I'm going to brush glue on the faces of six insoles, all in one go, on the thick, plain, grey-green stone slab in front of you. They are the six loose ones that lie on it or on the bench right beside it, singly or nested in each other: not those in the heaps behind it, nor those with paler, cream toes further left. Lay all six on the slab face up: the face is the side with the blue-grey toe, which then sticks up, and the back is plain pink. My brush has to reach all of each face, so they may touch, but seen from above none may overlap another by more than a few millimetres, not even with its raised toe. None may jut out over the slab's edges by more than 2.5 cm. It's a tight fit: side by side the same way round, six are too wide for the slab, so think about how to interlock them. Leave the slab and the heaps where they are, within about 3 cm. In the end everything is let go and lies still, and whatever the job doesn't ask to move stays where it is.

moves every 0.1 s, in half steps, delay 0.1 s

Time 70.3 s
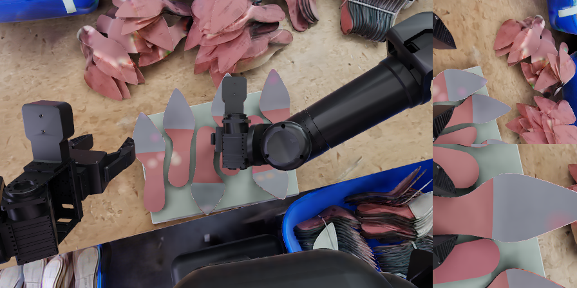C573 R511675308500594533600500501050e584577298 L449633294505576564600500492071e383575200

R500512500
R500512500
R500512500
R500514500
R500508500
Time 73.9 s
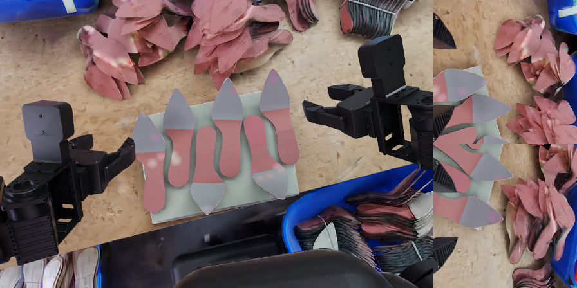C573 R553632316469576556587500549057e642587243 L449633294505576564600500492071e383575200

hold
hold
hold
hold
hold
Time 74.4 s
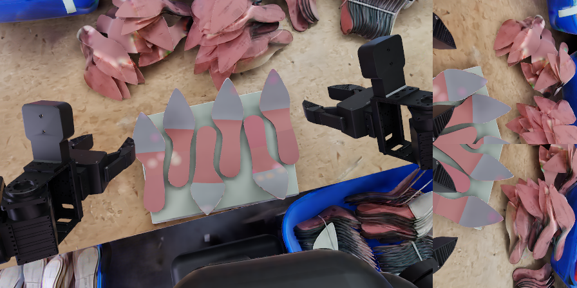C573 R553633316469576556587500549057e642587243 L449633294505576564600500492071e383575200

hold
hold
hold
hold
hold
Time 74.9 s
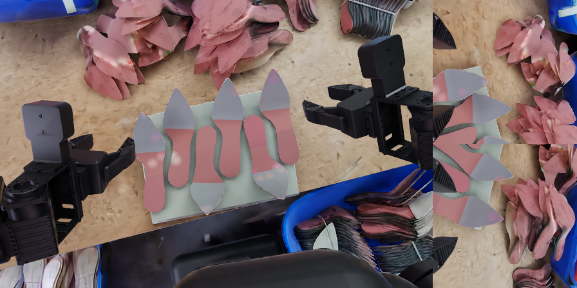C573 R553633316469576556587500549057e642587243 L449633294505576564600500492071e383575200

done
